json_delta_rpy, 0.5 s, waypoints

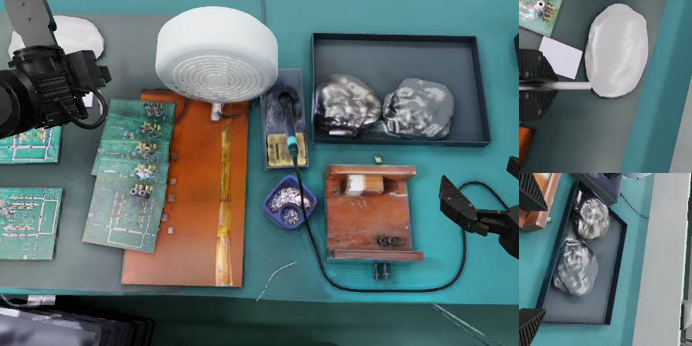R 476 -333 120, 77 23 -60, 28 -96 -1, 108. L 647 294 71, 45 16 -88, 32 -95 -1, 10. Camera 273 -3 753, 28 0 -96, 1 -100 1

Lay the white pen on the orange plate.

{"left": {"position": {"x": -82.0, "y": -107.6, "z": 68.9}, "rotation": {"roll": -0.5, "pitch": 1.5, "yaw": -18.4}, "grip": 0.00}}
